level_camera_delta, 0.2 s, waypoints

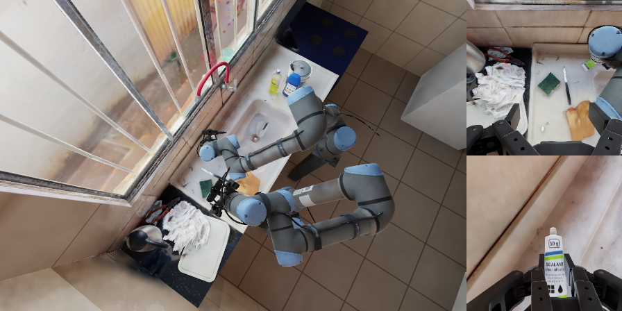R -127 1306 451, 0 86 51, 100 0 -1, 27. L -66 948 98, -40 88 26, 52 -2 85, 88. Camera 1474, 0 96 27, 100 0 0

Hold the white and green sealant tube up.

R504494498500500500473
